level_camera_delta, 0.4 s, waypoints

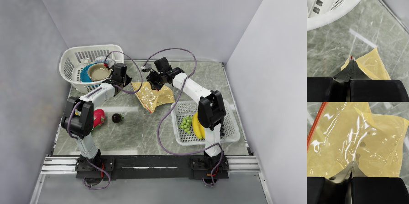R 5 814 587, -56 76 33, 50 -1 86, 0. L -146 811 652, -2 57 82, 75 -53 39, 0. Camera 962, 1 86 51, 100 -1 0

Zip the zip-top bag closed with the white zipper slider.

R501510497498500499500 L500502499499500500500
